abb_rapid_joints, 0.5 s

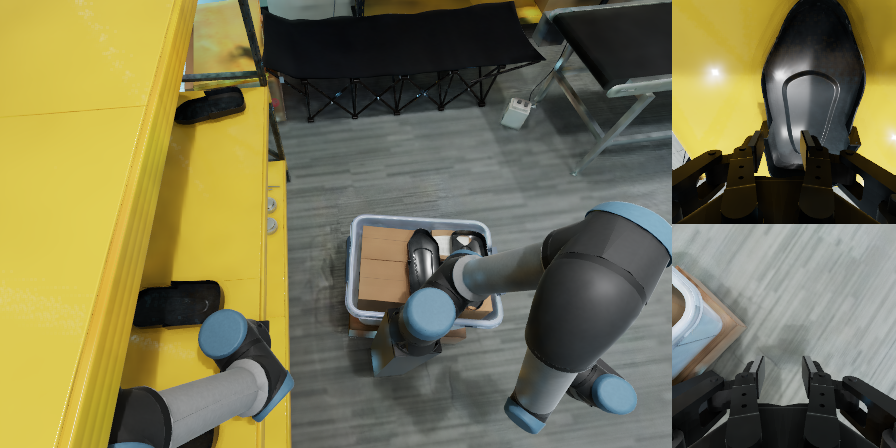R joints -320 -71 140 -160 -75 -85, -167 -645 -28, 15 -21 -97, -82 -57 0, 34. L joints -53 -70 101 -102 -70 34, -480 516 120, -9 -46 -89, 100 -2 -8, 34. Camera -180 -26 1044, 48 -2 -88, -9 -100 -2
T_ROB_R: MoveAbsJ [-320.4,-71.1,140.5,-160.4,-75.0,-85.4], vmax, fine, tool0;
T_ROB_R: g_MoveTo 34.3;
T_ROB_L: MoveAbsJ [-52.8,-69.5,100.5,-101.8,-69.7,34.3], vmax, fine, tool0;
T_ROB_L: g_MoveTo 33.9;

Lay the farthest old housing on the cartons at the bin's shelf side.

T_ROB_R: g_MoveTo 34.5;
T_ROB_L: MoveAbsJ [-78.4,-68.9,99.5,-105.6,-72.4,13.7], vmax, fine, tool0;
T_ROB_L: g_MoveTo 33.6;
